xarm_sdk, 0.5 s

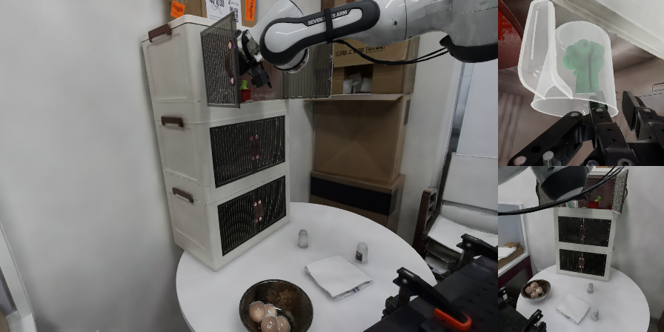R 806 209 623, 59 56 -59, -75 65 -13, 23. Camera 22 472 612, 86 -43 -29, -46 -88 -5
arm.set_servo_cartesian([805.9, 208.7, 622.8, -167.4, 53.1, -121.0])
arm.set_gripper_position(220)

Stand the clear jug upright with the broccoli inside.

arm.set_servo_cartesian([805.7, 209.9, 624.9, -167.4, 53.0, -121.0])
arm.set_gripper_position(300)
